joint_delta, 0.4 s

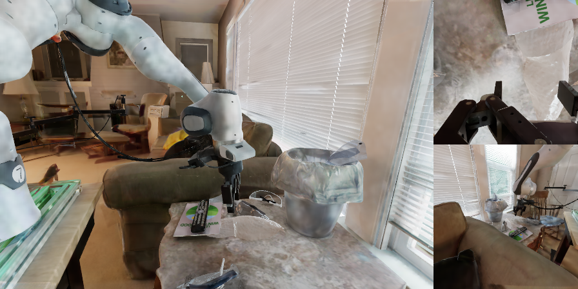R joints -114 -57 129 -122 81 144 -10, 542 78 138, 12 -1 -99, 53 85 6, 66. Camera 326 -478 483, 26 93 -25, 96 -27 2

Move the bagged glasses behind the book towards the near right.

R521437482591437465772501
